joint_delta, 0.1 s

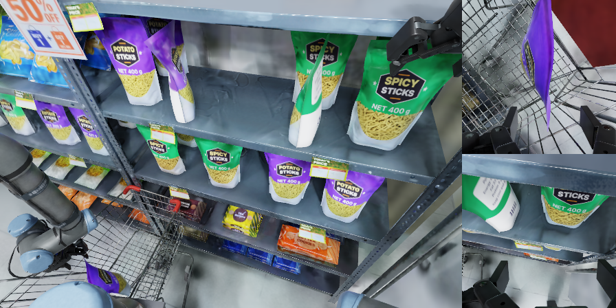R joints 76 -126 111 -103 -83 -12, 371 -231 324, 48 0 -88, -1 -100 0, 88. L joints 136 -20 109 -174 -94 184, 247 737 -458, -2 -11 -99, -66 74 -7, 65. Camera -39 15 559, 66 13 -74, 12 -99 -6

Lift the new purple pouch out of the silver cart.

L498568461468493494501
